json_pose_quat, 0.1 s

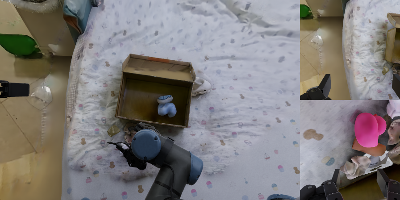R 408 13 73, 38 -5 -92, 55 81 18, 57. L 377 349 460, 50 -1 -86, 0 -100 1, 88. Camera 118 9 921, 47 2 -88, 5 -100 0
{"right": {"position": [0.408, 0.013, 0.073], "rotation": [0.192, 0.304, 0.932, 0.036], "gripper": 0.057}, "left": {"position": [0.377, 0.349, 0.460], "rotation": [0.004, 0.966, -0.001, 0.260], "gripper": 0.088}}

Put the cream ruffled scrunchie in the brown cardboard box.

{"right": {"position": [0.414, 0.013, 0.057], "rotation": [0.194, 0.302, 0.933, 0.037], "gripper": 0.058}}
